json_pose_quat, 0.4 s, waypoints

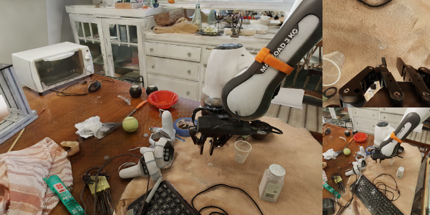R 520 11 48, 5 3 -100, 88 47 6, 28. Camera 371 526 523, 46 -73 -51, -85 -52 -2
{"arm": {"position": [0.520, 0.011, 0.048], "rotation": [0.014, 0.514, 0.857, 0.024], "gripper": 0.028}}

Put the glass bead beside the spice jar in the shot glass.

{"arm": {"position": [0.495, 0.023, 0.051], "rotation": [0.019, 0.572, 0.819, 0.030]}}
